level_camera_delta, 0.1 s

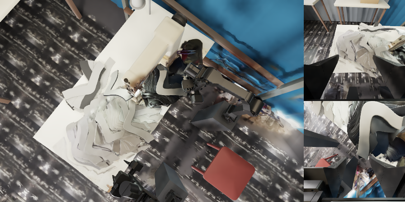R 214 1122 222, -25 96 -16, -10 14 99, 58. L -155 1018 -186, -60 66 45, 60 -1 80, 86. Camera 1283, 0 99 15, 100 0 0

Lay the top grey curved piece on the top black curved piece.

done
